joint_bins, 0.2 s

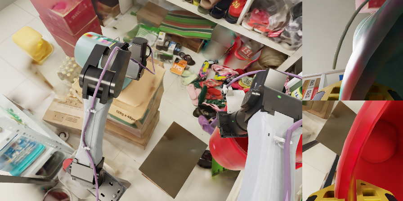R joints 9 101 90 -70 -2 -28, 354 -97 161, 14 6 -99, 60 -80 4, 5. L joints 19 141 78 35 -62 65, 449 467 34, 11 97 -22, -2 -22 -97, 4. Camera 89 -9 702, 34 25 -91, 59 -81 0

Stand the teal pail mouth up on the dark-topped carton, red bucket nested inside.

128 128 128 128 128 128 0 127 112 130 102 128 121 0
